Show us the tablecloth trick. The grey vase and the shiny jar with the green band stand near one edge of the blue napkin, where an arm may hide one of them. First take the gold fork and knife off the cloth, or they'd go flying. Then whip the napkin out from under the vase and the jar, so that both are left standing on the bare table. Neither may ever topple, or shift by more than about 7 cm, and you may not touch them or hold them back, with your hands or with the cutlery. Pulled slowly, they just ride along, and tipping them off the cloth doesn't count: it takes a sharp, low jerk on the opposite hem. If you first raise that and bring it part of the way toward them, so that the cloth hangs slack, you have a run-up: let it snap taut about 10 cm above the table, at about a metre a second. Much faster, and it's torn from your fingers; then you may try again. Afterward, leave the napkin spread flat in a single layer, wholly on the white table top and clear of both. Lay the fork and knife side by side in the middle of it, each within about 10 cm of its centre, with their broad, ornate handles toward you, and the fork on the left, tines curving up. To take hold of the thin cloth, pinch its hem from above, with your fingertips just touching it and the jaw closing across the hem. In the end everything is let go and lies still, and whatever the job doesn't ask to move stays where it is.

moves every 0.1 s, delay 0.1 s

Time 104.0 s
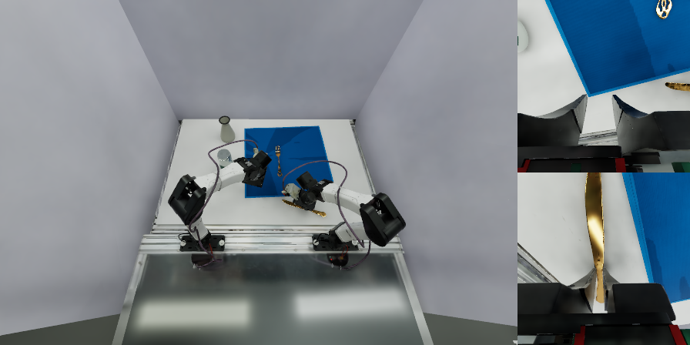C560 R558741338479597510537498593011 L494719364507590543597504475043

R497501500 L497494491498504497500
R497501500 L499494493498504497500
R497501499 L501495494498503498500
R497501499 L501496494498503498500
R497501499 L501496494498503498500
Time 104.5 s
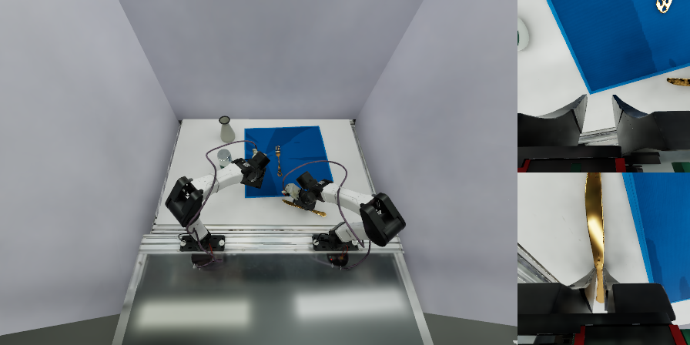C560 R558741338479597510537498593011 L493719362508590542596503473043

R497501499 L500496495498502498500
R497501500 L500496495498502498500
R497501499 L500496496
R497501500 L499498497
R497501499
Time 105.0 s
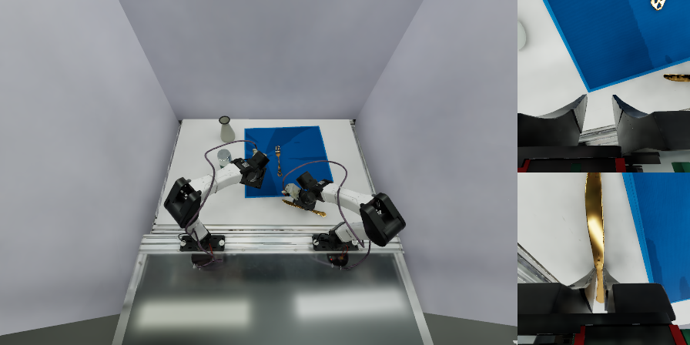C560 R558741338479597510537498593011 L494717361511590541596501471043

R497501500
R497501499
R497501500
R497501499
R497494500503499505490
R497486500508499508490
R496469507514499512490
R497454514520499514490
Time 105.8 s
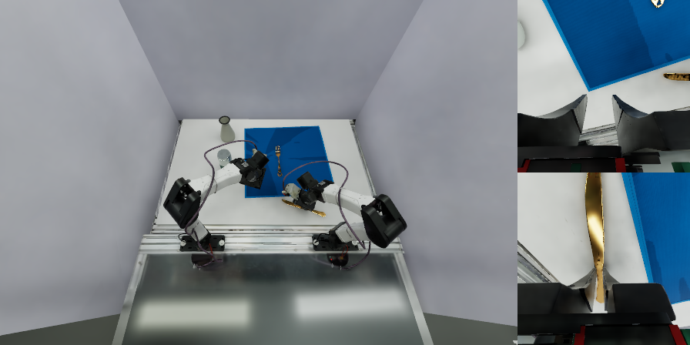C560 R557739339475596513537497593011 L493717361511591540596501471043

R496457526515506511490
R498469532508513507490
R497483540500519503490
R496489545497523502490
R496490539499520502490
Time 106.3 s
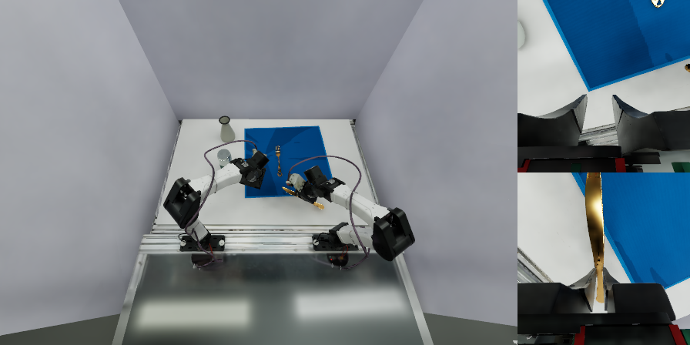C560 R555729348468591527546490588011 L493717361511591540596501471043

R495489543501522502490
R496489546502524502490
R498489541502521501490
R498489546502523501490
R499489546501524500490
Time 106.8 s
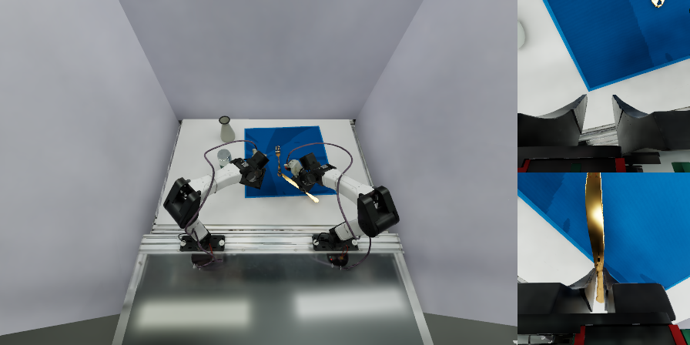C560 R553729363473592529566496575011 L493717361511591540596501471043

R499489541501521500490
R501490542500523499490
R502491541499525499490
R503491537499522499490
R503492539499524499490
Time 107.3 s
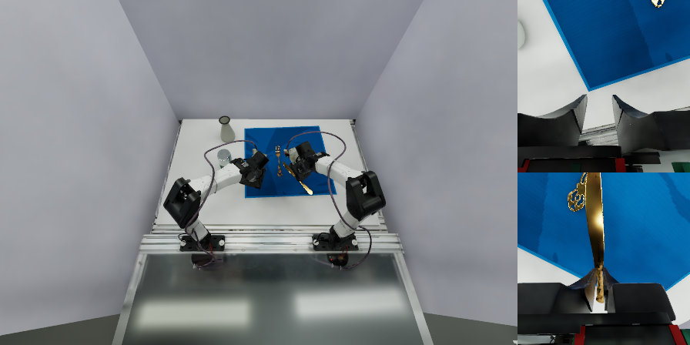C560 R550728377478592532580498560011 L493717361511591540596501471043

R505492538497525498490
R505491533498522498490
R505492537497523498490
R506493535496525498490
R506492530497522498490
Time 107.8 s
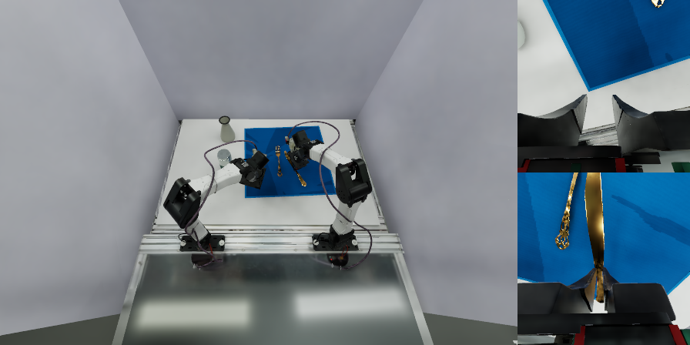C560 R548728392484593533592502540011 L493717361511591540596501471043

R506493533497524497490
R508493530495525497490
R507491528496522497490
R509497525496520497490
R511501516495518496490
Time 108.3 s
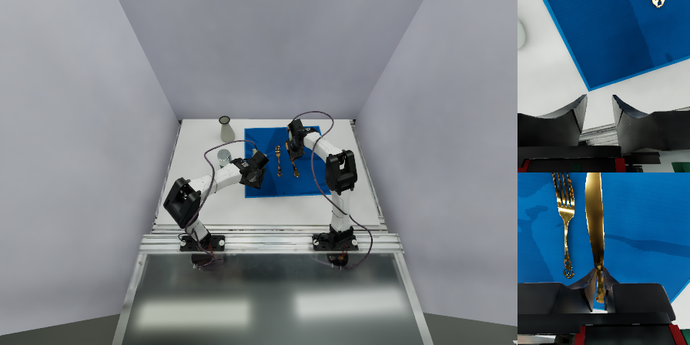C560 R545729406490594532598504518011 L493717361511591540596501471043

R510501517496516496490
R510499512498512496490
R511500506498509495490
R512499503499506495490
R510499506500505495490
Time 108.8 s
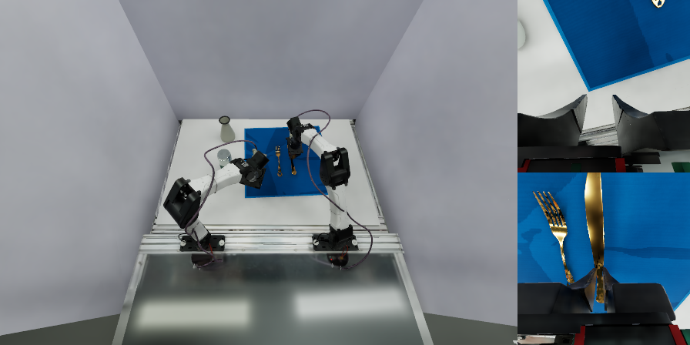C560 R545732411494596528600505506011 L493717361511591540596501471043

R510501507500504496490
R510501507500504496490
R510500507501504496490
R510499507501504496490
R510497507501504496490
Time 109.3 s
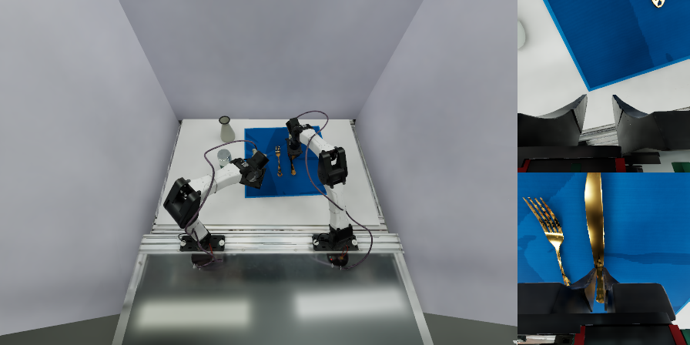C560 R545736412495597526600504505011 L493717361511591540596501471043

R509495507502504496490
R510493505502504496490
R510491503502504496490
R510491504502504496490
R510491503502504496490
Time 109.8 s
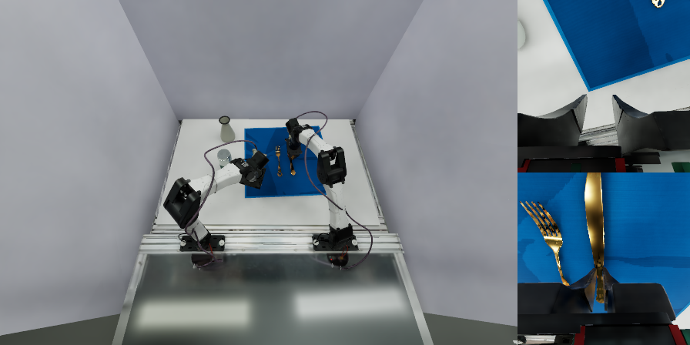C560 R545737413496597526600503505011 L493717361511591541596501471043

R509491503502503497490
R507492502501502498490
R504493501
R501493501
R499495500
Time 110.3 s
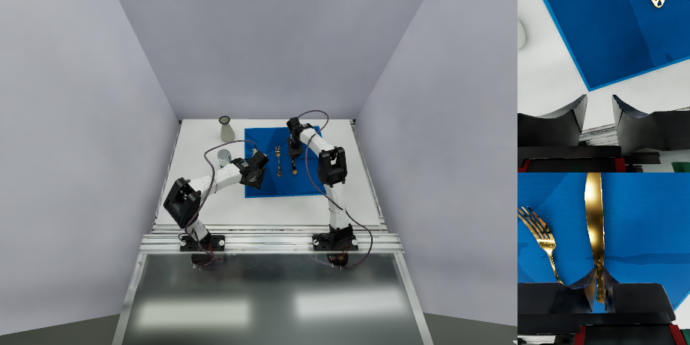C560 R548736414500596526600500502011 L493717361511591541596501471043

R498497500
R498497500
R498497500
R499497501
R499498501
R499498501
R499498501
R499498501
R499498501
R499498501
R499505500499500500490
R499512500
R499514500498500500490
R499517500
R499516500497500499490
R499516499497500499490
R499516499497500499520
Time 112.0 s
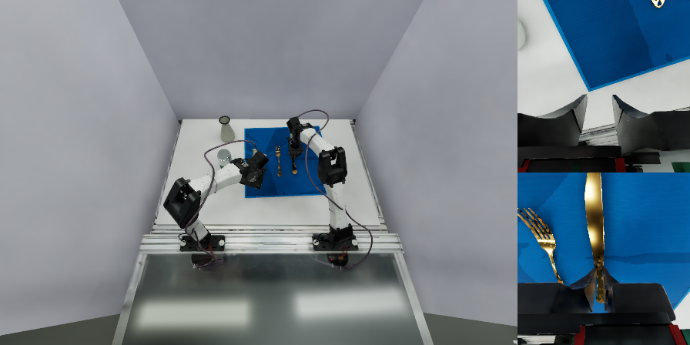C560 R548735414500596527600500502011 L493717361511591541596501471043

R501519497496500499520
R501520497496500499518
R501520497496500499500
R501518497496500499500
R501515497497500499500
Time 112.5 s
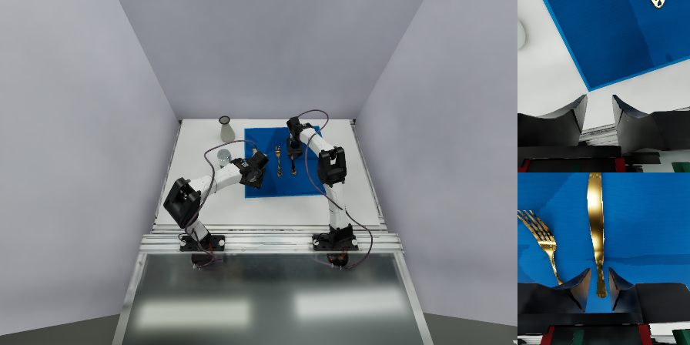C560 R548737414500597526600500502030 L493717361511591541596501471043

R500507499
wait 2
R500495501
R500491501502500501500
R501471498504500502500
R501451496507500503500
R506447482508498503514
R511446469509497502514
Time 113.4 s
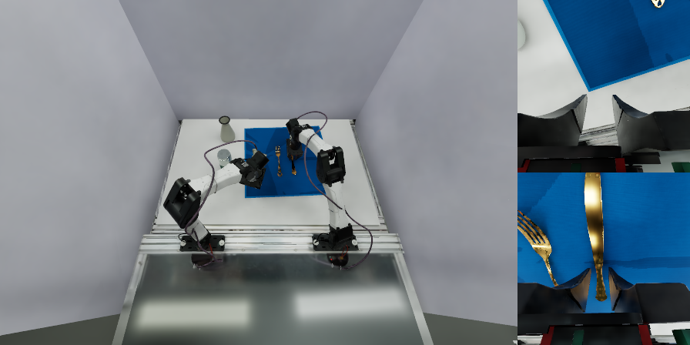C560 R548738414500597525600499502032 L493717361511591541596501471043

R515453458508496502511
R510466473508496502500
R510477475507495501500
R511484472507495501500
R515486460506494500500
